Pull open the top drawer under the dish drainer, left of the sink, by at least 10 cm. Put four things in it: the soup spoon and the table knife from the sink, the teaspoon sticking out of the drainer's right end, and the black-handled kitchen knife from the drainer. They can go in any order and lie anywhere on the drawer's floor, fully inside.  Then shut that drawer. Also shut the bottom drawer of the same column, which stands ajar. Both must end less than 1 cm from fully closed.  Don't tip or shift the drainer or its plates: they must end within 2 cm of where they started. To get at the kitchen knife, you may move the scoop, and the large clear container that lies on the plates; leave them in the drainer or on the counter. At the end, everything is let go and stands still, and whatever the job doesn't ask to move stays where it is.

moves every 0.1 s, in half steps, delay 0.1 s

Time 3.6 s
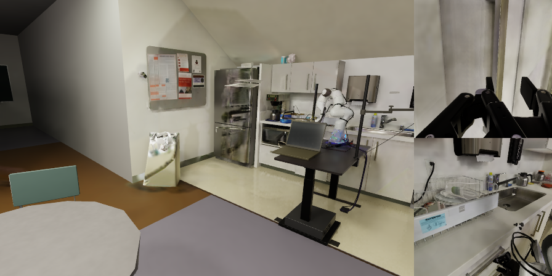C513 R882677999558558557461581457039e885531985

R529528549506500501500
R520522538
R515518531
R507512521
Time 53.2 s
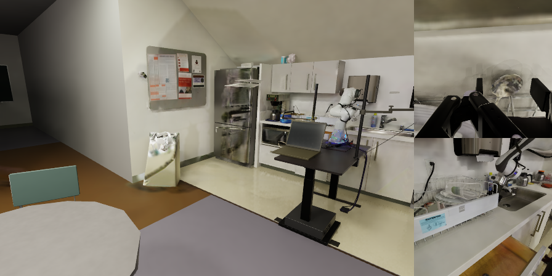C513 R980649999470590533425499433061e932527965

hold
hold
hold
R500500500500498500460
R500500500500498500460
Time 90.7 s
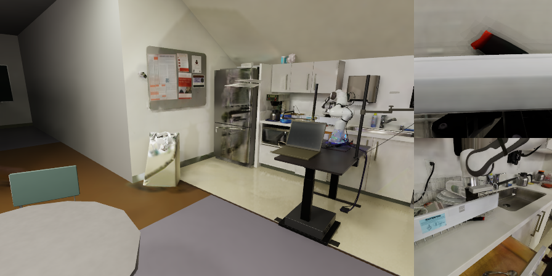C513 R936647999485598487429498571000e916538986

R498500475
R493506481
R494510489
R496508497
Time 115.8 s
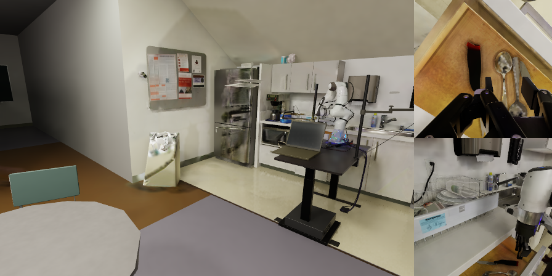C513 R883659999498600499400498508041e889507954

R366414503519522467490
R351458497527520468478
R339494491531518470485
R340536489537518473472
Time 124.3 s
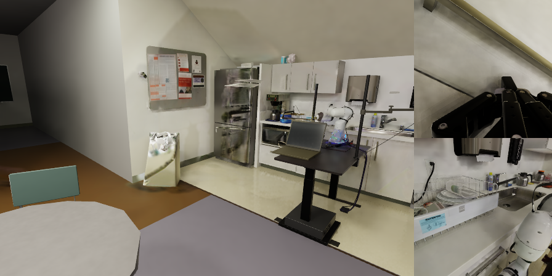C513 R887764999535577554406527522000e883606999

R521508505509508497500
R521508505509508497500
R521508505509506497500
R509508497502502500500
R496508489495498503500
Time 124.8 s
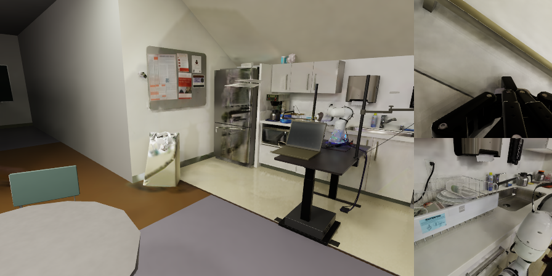C513 R887764999535577554406527523000e883606999

R477508476487492506500
R459508465476486508500
R442504454470482513500
R430500446465480515500
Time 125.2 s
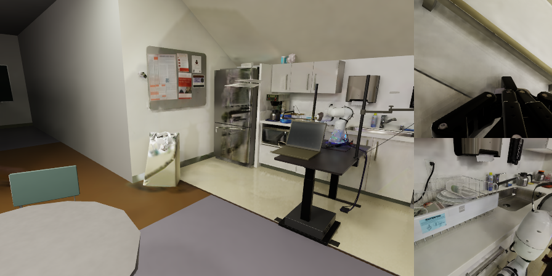C513 R886764999532579552405527517000e884606999

R428482446470484513514
R430466446474488510512
R439442450481494507526
R445424451483500505517
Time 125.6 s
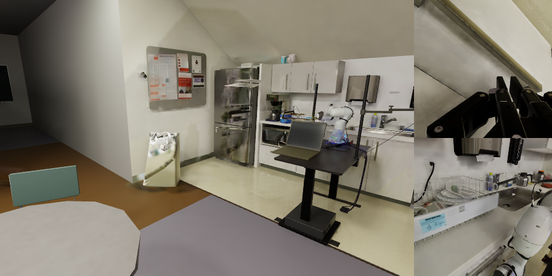C513 R879762999523586546403523505013e884602999

R449410451487502504533
R453402452488502502525
R455404450488502502529
R460408447490504500521
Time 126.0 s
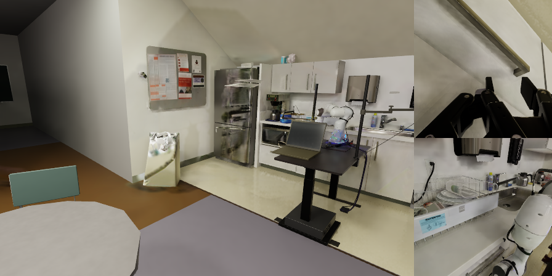C513 R874750999521587544403522503043e884591999

R462424445490504500520
R466436444490504500511
R470454445490502500511
R478466450492502499500
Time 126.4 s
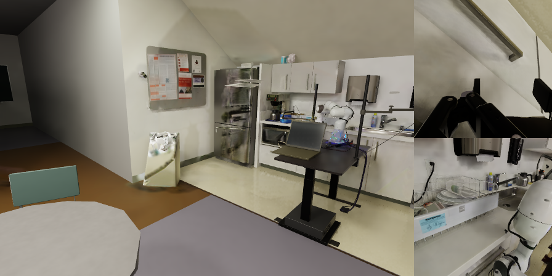C513 R871740999521588543402522503067e882580999

R483478457492504499500
R484486459494504499500
R484492459494504499500
R484496459494504499500
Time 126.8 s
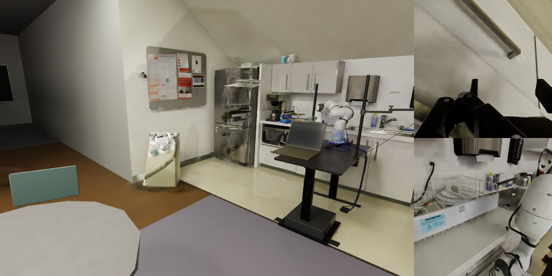C513 R871737999521588543402522503071e882577999

R484496459494504499500
R483496465494502499500
R488494476
R492494489
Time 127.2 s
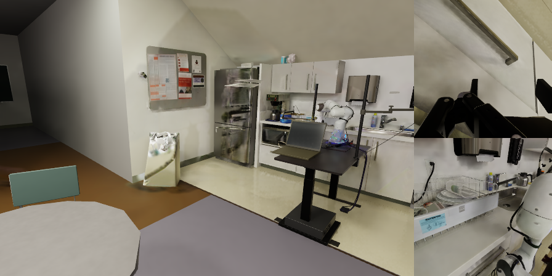C513 R869737999521589540402522503071e881575999

R498496498
hold
R504502503
R502504502
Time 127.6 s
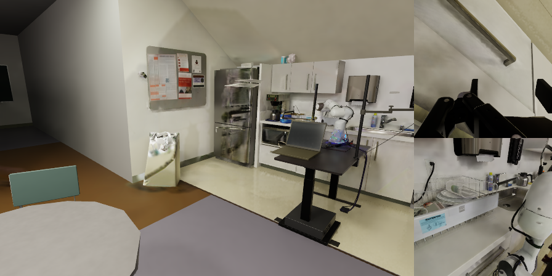C513 R868736999522589540403522503071e880574999

R502504502
R502504502
R502504502
R502504502
R502504502
R500504502
R500504502
R498504502
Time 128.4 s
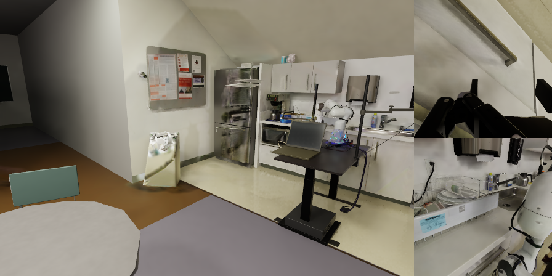C513 R869736999522589540403522503071e881574999

R496504501
R496504501
R496504501
R496504501
R498504502
R498504502
R498504500
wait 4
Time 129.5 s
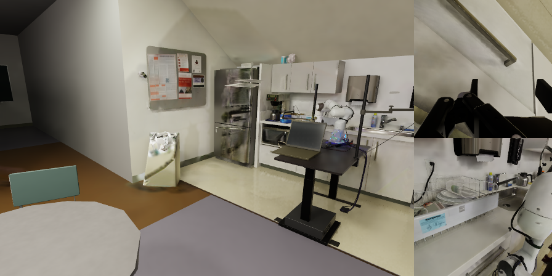C513 R869736999522589540403522503071e881575999

hold
hold
hold
hold
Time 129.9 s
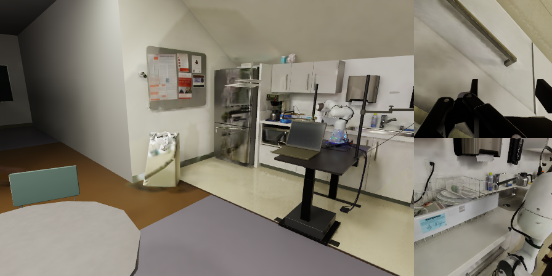C513 R869736999522589540403522503071e881575999

done
